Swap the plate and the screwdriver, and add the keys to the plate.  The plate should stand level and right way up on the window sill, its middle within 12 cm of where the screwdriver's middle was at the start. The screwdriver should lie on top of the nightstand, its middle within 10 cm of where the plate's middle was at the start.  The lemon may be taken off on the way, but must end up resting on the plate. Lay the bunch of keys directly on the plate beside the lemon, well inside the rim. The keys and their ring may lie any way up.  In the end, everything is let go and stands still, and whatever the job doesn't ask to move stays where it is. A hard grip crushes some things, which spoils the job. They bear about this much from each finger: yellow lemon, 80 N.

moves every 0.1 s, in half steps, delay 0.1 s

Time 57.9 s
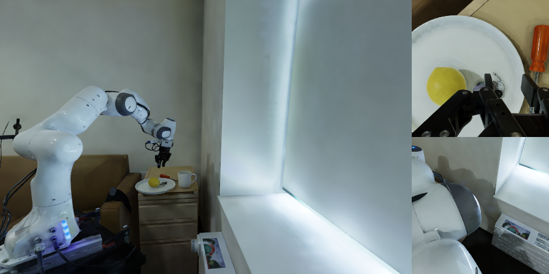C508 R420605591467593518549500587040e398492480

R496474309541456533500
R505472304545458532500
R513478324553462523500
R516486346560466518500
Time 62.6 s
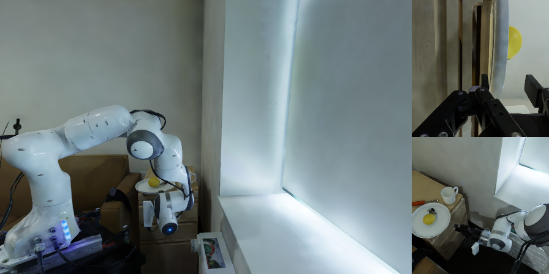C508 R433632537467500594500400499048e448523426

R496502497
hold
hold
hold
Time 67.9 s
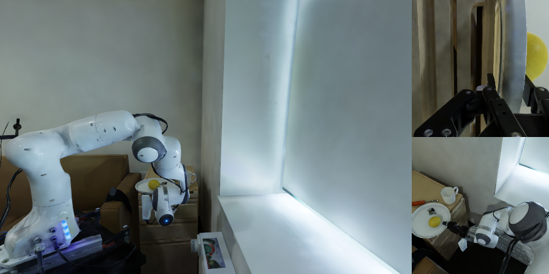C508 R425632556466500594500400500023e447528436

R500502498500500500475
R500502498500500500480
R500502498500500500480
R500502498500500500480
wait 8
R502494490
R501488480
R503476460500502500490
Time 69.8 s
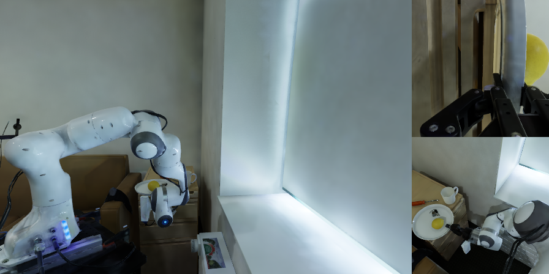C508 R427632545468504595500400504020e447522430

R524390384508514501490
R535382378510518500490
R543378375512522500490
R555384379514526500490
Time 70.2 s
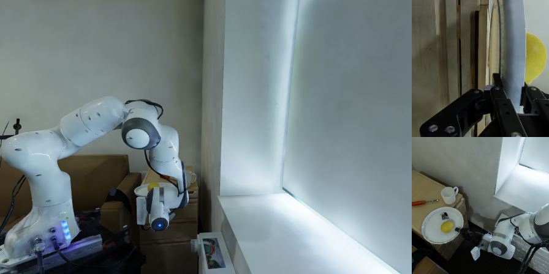C508 R432626525477507597499400507021e445511418

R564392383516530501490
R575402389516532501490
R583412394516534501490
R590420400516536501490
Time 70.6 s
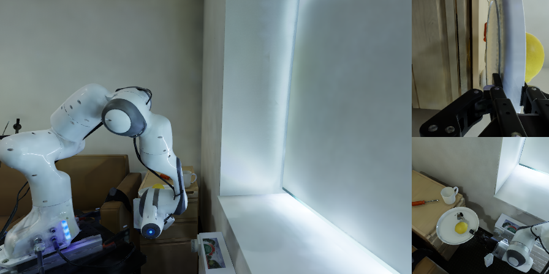C508 R443620504492508599501400508021e441501405

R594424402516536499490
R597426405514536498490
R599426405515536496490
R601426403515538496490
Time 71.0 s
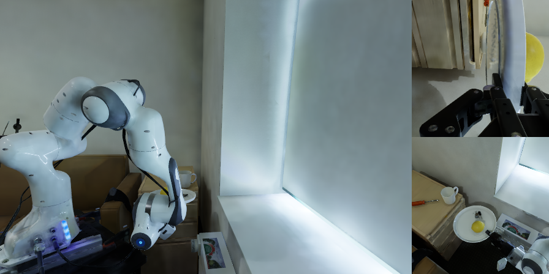C508 R459618484514510599501400509021e435495395

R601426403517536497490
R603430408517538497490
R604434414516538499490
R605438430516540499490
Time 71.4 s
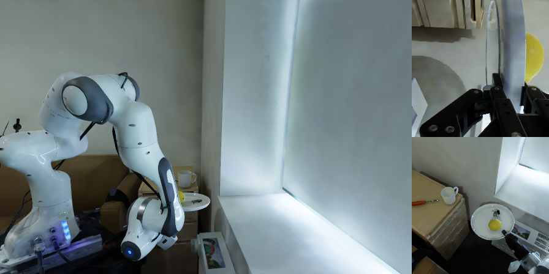C508 R472616468531510594502401510021e432492390

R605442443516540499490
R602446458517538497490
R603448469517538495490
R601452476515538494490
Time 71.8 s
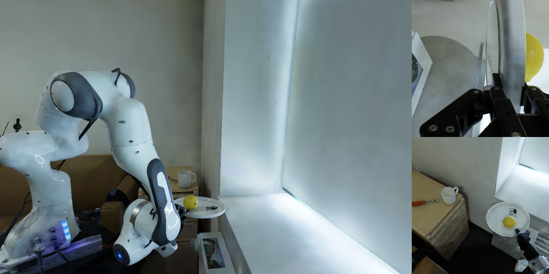C508 R485615457551511586505401510021e430491387

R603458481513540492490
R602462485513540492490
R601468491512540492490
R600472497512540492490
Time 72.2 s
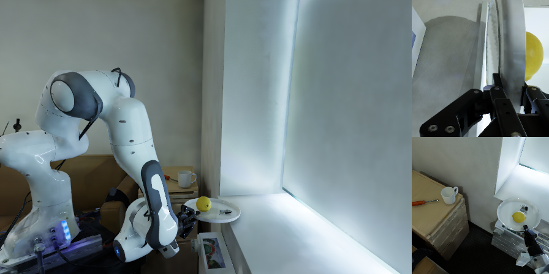C508 R497615451568510573507401508021e430491387

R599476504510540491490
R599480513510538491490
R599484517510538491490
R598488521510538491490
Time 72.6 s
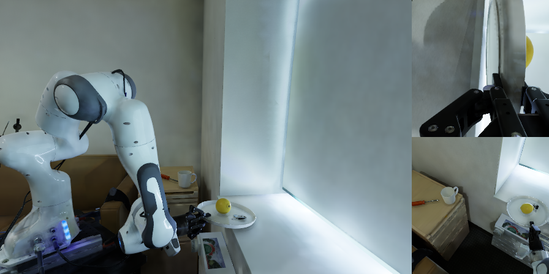C508 R508615447582510556508401507021e431493388

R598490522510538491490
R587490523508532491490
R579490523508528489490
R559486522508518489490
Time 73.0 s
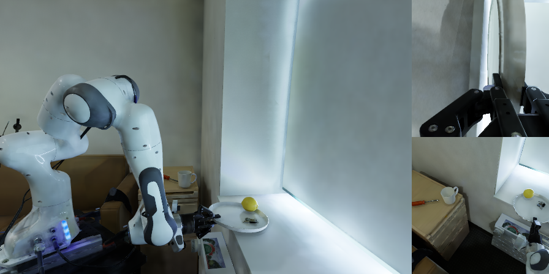C508 R518616448591510541509401506021e434496389

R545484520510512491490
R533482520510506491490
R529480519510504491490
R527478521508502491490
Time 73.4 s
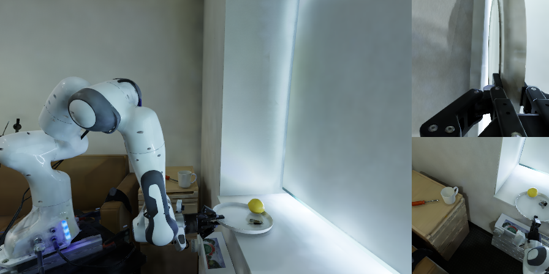C508 R520617447592510538508400505021e435498390

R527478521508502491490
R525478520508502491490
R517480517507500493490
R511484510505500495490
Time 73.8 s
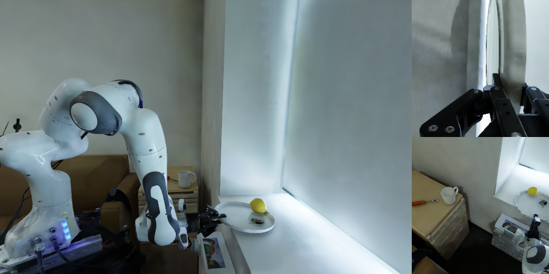C508 R523616450593507537506400503021e436499390

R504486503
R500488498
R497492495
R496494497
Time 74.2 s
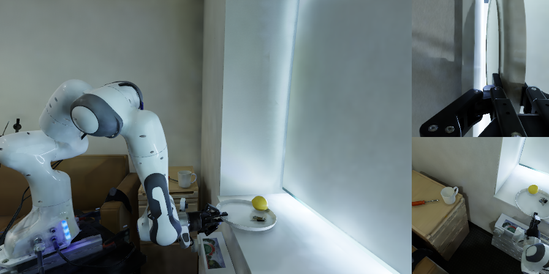C508 R524615450593505536505400502021e436500389

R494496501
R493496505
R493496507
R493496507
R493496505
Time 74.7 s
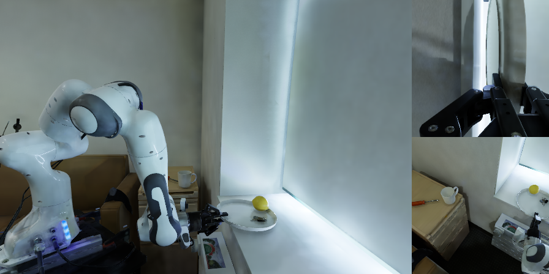C508 R524615450593505536505400501021e436500389

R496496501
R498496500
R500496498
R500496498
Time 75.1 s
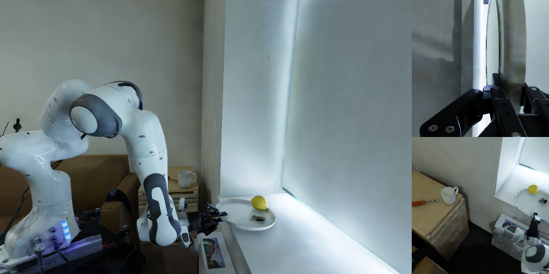C508 R523615450593505537505400502021e436501389

R500496498
R500504498
R500510498
R498520498
R500532498
R500540500500500498490e514544488
R502548502e519556485
R503550505
R508550501
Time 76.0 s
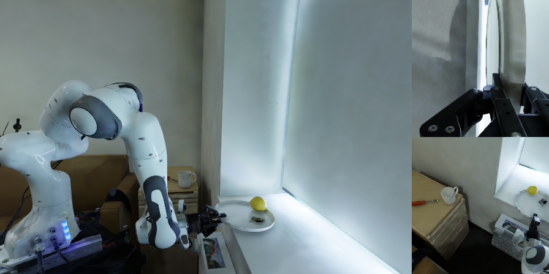C508 R522617450592505538504400502021e437502388

R511542498
R511534498
R511530498
R509528497
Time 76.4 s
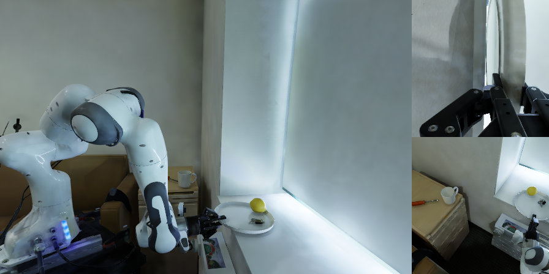C508 R522619450593503538503400501021e438505388

R507528497
R507528497
R507528497
R502526498
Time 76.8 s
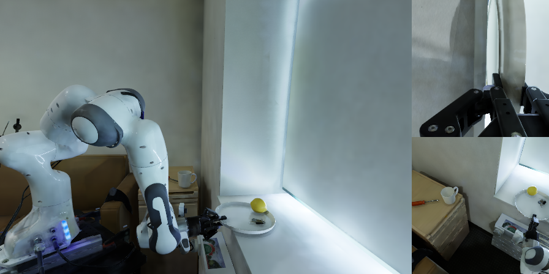C508 R523620450593502538502400501021e438507387

R500522498
R496518497
R496514497
R496508499
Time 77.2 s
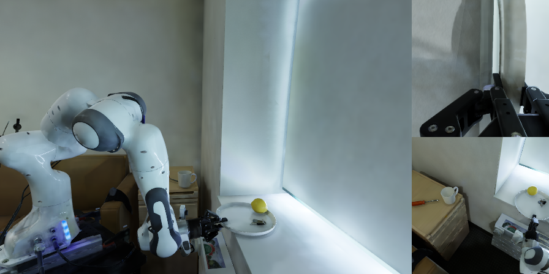C508 R524622450593502537502400501021e439509387

R496506499
R496504499
R496504499
R496504499500500502536
R496504499500500502536
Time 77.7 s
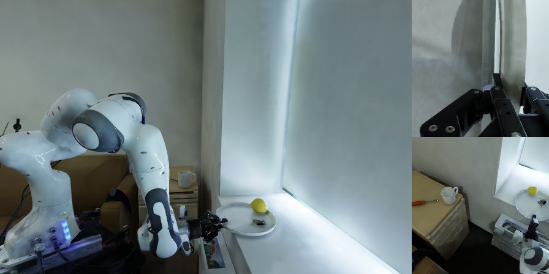C508 R524622450593503537502400501021e439509387

R496502499500500502535
R496502499500500502526
R496502499500500502517
R496502499500500502509
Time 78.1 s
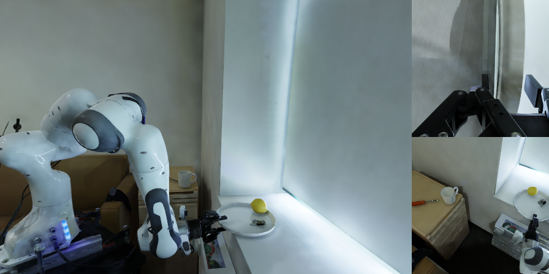C508 R524622450593503537502400501056e439509387

R496502499
R496502499
R496502499
hold
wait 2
